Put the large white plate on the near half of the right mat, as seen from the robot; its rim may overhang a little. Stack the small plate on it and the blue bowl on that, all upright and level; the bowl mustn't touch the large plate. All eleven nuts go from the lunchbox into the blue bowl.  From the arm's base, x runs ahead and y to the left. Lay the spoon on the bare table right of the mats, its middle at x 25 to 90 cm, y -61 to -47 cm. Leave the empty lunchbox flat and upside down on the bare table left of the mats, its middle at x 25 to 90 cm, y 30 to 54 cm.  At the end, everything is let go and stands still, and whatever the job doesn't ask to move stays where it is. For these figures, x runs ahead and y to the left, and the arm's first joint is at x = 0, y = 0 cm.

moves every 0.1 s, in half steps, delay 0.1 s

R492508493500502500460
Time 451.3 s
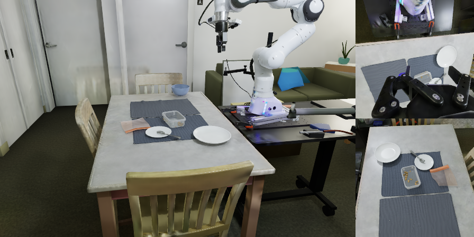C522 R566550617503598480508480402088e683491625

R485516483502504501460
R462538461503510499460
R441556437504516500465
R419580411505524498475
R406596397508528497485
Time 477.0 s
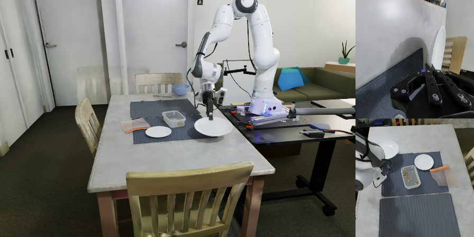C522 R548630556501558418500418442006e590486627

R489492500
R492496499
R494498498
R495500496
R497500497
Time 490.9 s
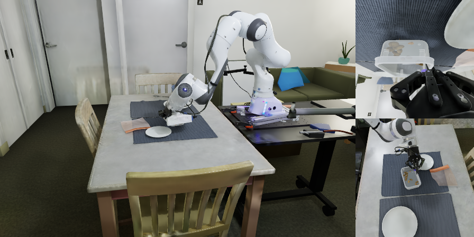C522 R484634578472566570407500463005e584509567

R513436510
R515448510
R516464509502500494496
R513474505503500493496
R511480504503500493496
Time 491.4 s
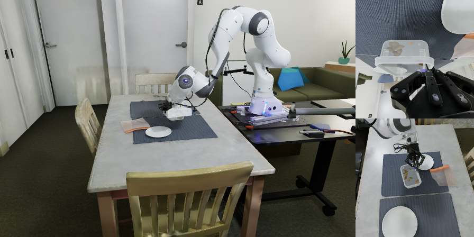C522 R484627579472567569407498464005e587504570

R509482504503500493496
R509484504503500493496
R509484504503500493496
R508486501
R507490499
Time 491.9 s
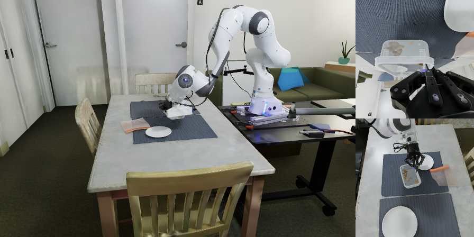C522 R484625580472566570407500463005e587503571

R508496497
R506502496
R505506498
R503506499
R499504502
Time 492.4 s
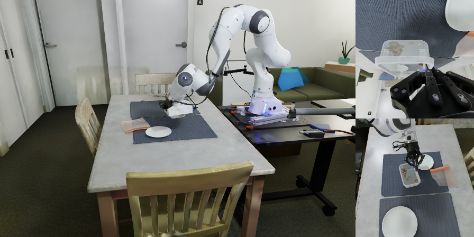C522 R485624580474567570407501464005e587502571

hold
R497502501
R496502500
R496502500
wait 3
R497502497
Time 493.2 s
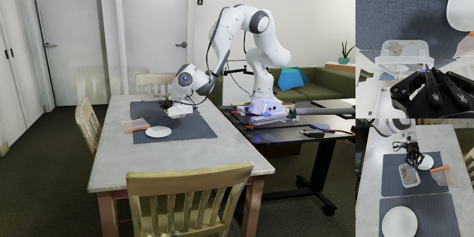C522 R486625580474567570407502464005e587502572

R497502497
R494498509497504501496
R492494520495508502496
R485484554488518502496
R479476584481528503496
R473462621473540504496
R470454645466546504496
R468450660464550503496
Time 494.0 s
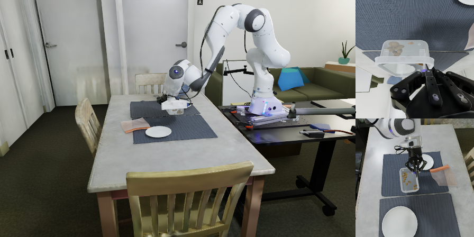C522 R483622594486573567402498481005e584500578

R470452665462550504496
R475454664464552505496
R477458665464552505496
R478462666465550505496
R481464669465550505496
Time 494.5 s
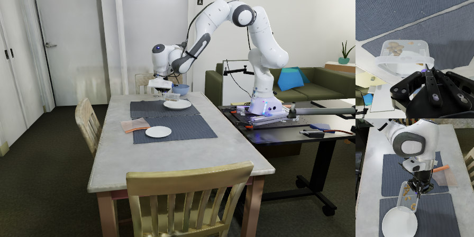C522 R478613631507588547402496521005e579496598

R487466672467550508496
R491466671468548511496
R498468672468546515496
R502472671468544520496
R507476669471542523496
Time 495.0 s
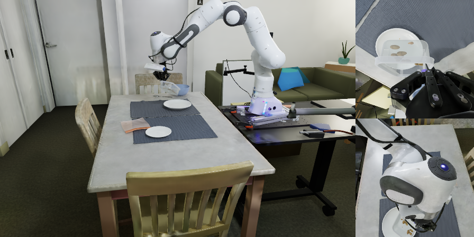C522 R477608663510596524413497550005e577495613

R510476668472540527496
R510480668473540530496
R512482669472540532496
R513486671472540532496
R514492674474540533496
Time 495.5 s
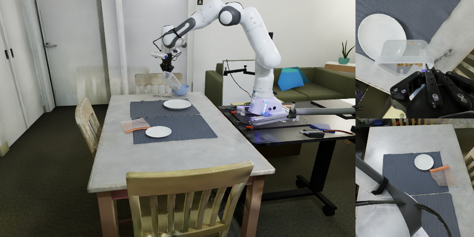C522 R482602697496600502431496572005e578496630

R517498671474540533496
R519504667472538532496
R521510645471532534496
R522512627470528537496
R522518595470520542496
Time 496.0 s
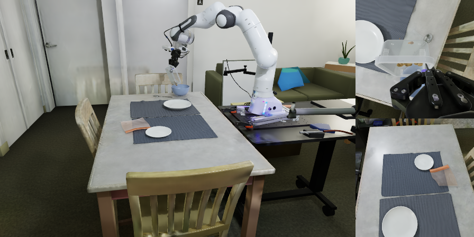C522 R489600729471595488453497588005e582500647

R524522570471512546496
R528526544471506551496
R530530527472502553496
R536536517472500553496
R541538510474500554496
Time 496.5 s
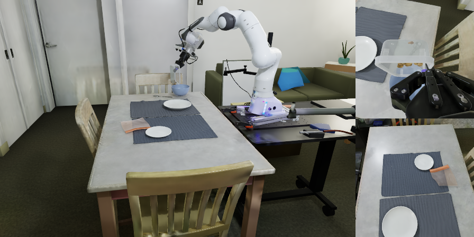C522 R495602742440576475460499592005e589504662

R540536508475500550496
R536534506476500549496
R535534505476500544496
R531534504476500544496
R528536505476500542496
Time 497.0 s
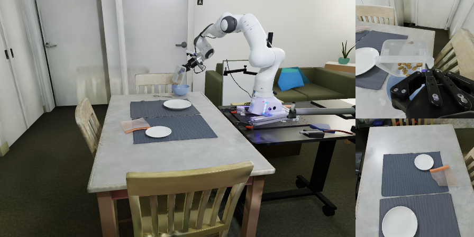C522 R503605745417544465460499592005e598511674

R527538509478500543496
R522538511481498536496
R517538511482498529496
R508534507485498520496
R501530503488498514496
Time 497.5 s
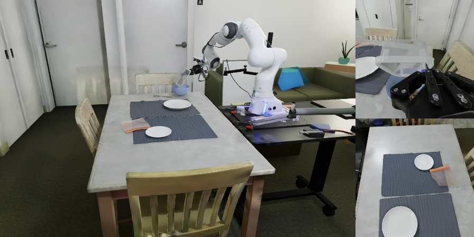C522 R508608747410520462461498592005e604520682

R496526499491498507496
R495522496493498501496
R496522494494498498496
R499520493495498496496
R500522494495498496496
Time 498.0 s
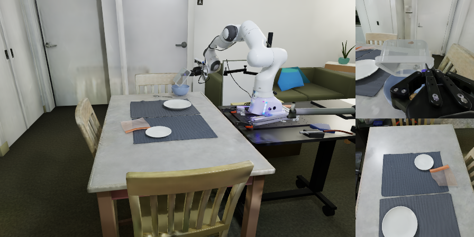C522 R508609747409514462461497592005e605525685

R500522494495498496496
R500518494495498496496
R500512496495498496496
R501506498
hold
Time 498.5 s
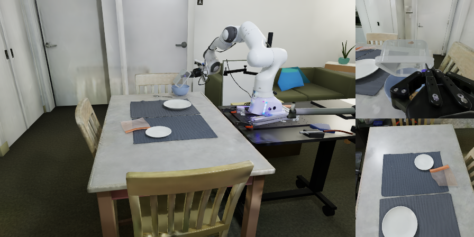C522 R508612747409513461460499592005e604526686

hold
hold
hold
hold
hold
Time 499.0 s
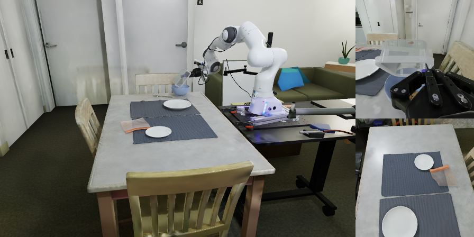C522 R508612747409514460460500592005e604527686

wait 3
R499474493
R496452488
R489448442500490500496
R484454394501480498496
R479472345501470498496
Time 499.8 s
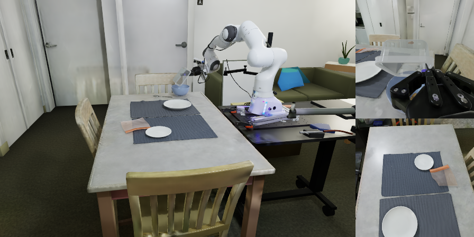C522 R507608744411514457457500590005e603524684

R475488315503464499496
R477496301504464501496
R482500299506464502496
R488500299505464504496
R494498301505466504496
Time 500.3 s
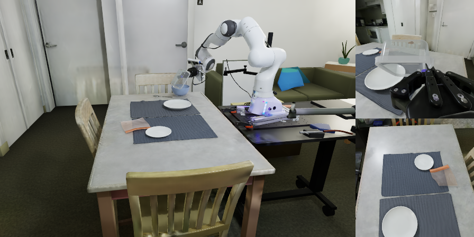C522 R501607711424515436436502577005e598516677

R498496303505466504496
R499496304505468504496
R504496303505470504496
R506498304507470505496
R509502305507472503496
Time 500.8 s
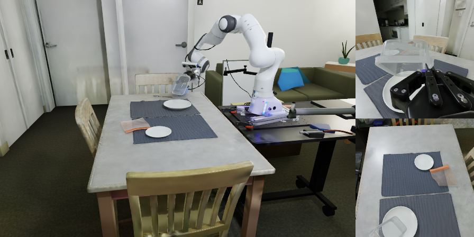C522 R498608675441513420420503559005e592510669

R511506308509474504496
R515508308509476504496
R519508309509478504496
R522510311509478504496
R524510311509480504496
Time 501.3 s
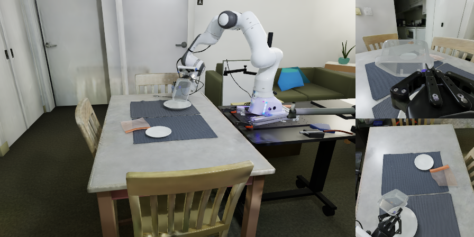C522 R498609638458513410409503542005e586504659

R524510313509482506496
R524510313509486506496
R525510314509488506496
R527512315509488506496
R529512316509488506496
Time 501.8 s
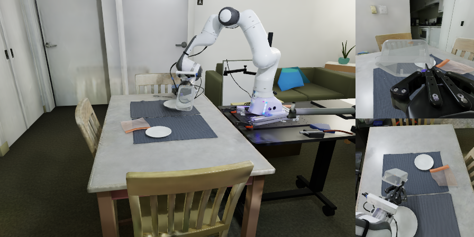C522 R502612602473513405404503528005e581501648

R530512318509488506496
R529512320509486506496
R529514320509486506496
R527514321507486505496
R525516320507486505496
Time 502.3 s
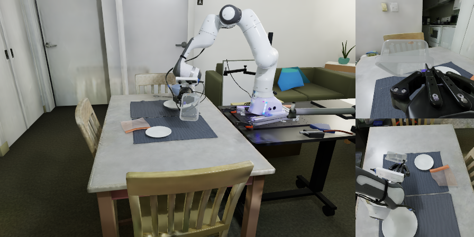C522 R506614566485514402401503516005e576500636

R525520320506486507496
R521526319504488506496
R517528319504488506496
R513530318502486505496
R509530318502486505496
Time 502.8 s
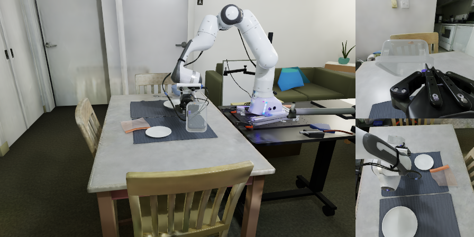C522 R513615527498515401400502502005e570503621

R507530317502486505496
R504532325502488505496
R503534331501490503496
R496540365502494501496
R491548393503496499496
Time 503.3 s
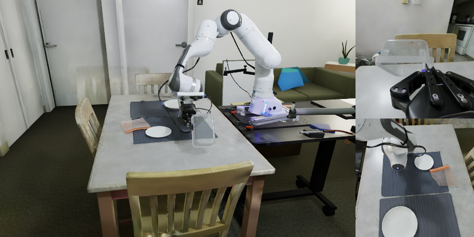C522 R518618498509516402400500491005e565510608

R484554438
R483558467
R483552489
R486544497
R490530498
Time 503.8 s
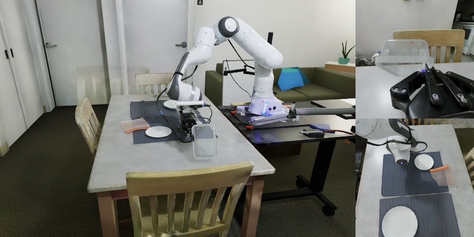C522 R517627488511516402401502489005e560519602

R493518495
R496510494
R498508495
R500508496
R501508496
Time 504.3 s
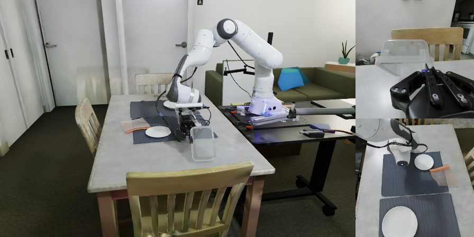C522 R516628488510515402401502490004e559521602

R501508496
R501506496
R499504497
hold
hold
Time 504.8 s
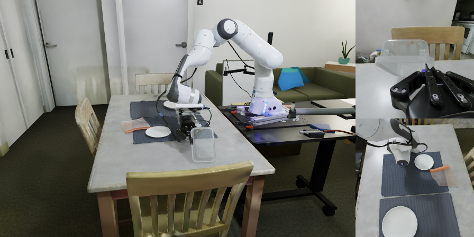C522 R517629487511517402401500489004e560521601

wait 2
R500502500498502499518
R500500500498502499518
R499502502500502500517
R498502506500502500507
R496514516508502501500
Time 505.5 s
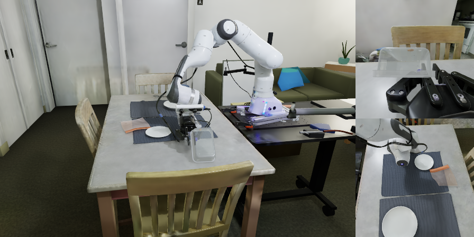C522 R517630487510517402401500489023e559522601

R496526526514502502500
R496540537521500502500
R499546545523498501500
R504548549528496500500
R508548549530496501500
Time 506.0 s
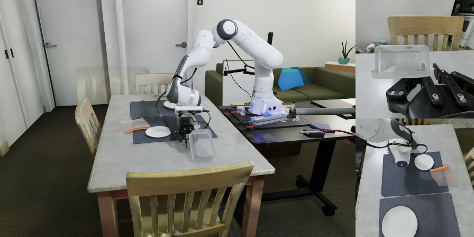C522 R514637492508527404400499492023e559522601

R510538551529496499500
R512528556525496497500
R510510567521496496500
R509498575515498495500
R509496584515498495500
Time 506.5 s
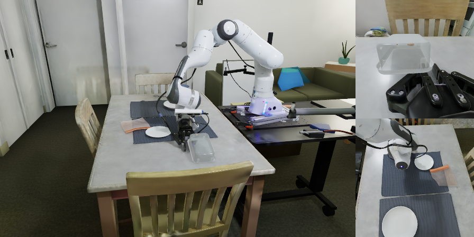C522 R513645500507538408400498491023e560521601

R511496591513498494500
R512486593513498494500
R513474596516498493500
R513448596523498496500
R514422594528496500500
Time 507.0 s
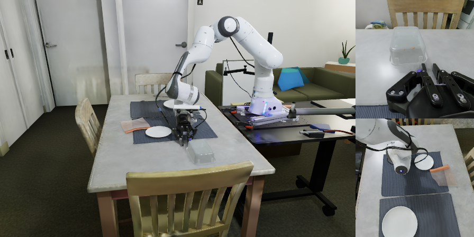C522 R511645513507545411400497491023e562515604

R507414595529494514500
R502416598529492525500
R496438606527488541500
R492462611524484553500
R489482614522480563500
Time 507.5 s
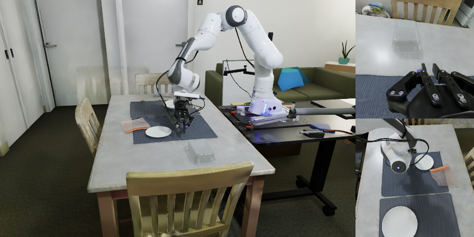C522 R506634529501559419403483486023e571502606

R482490614521480567500
R477492611517478569500
R473490610517478571500
R469488608517478571500
R468486606517478571500
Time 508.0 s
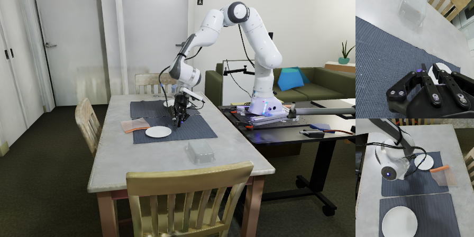C522 R499635548484565426422446469023e575497610

R469486604517478571500
R469484599517480571500
R474482586513482564500
R478480571510484556500
R486480550505486541500
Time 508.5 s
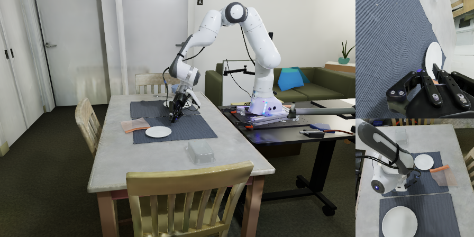C522 R492636567465563430456424453023e575497615

R491480533501490529500
R498482516500494517500
R502482505498498510500
R504484500495500507500
R504484500496500505500
